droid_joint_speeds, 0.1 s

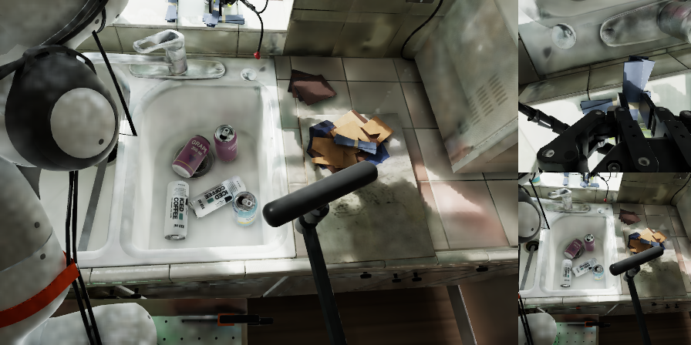R joints 15 39 -46 -68 31 104 -18, 729 -185 161, 14 -1 -99, 18 98 1, 19. Camera 29 -212 740, 42 -11 -90, -1 -99 11

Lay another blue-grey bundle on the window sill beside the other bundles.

[-0.11, 0.29, 0.16, 0.49, 0.07, -0.09, -0.03, 1.00]
